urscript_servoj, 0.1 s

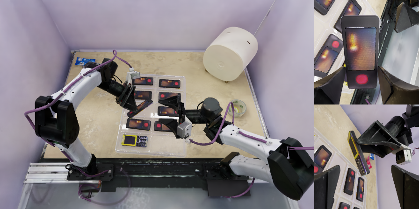R joints 36 68 24 41 -55 -64, 202 -10 224, -1 100 -3, 48 3 88, 87. L joints -15 99 79 -67 56 29, 249 106 173, -20 -80 -56, -62 -34 71, 55. Camera -111 11 859, 48 -1 -88, 0 -100 1
servoj([0.6243, 1.1836, 0.4178, 0.7239, -0.9570, -1.1109]) # right
rq_move(0) # right
servoj([-0.2536, 1.7321, 1.3778, -1.1732, 0.9726, 0.5132]) # left
rq_move(95) # left

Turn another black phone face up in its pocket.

servoj([0.5716, 1.3229, 0.4101, 1.1995, -1.1889, -1.0589]) # right
servoj([-0.2170, 1.4747, 1.0960, -0.7992, 1.2207, -0.1477]) # left
rq_move(134) # left
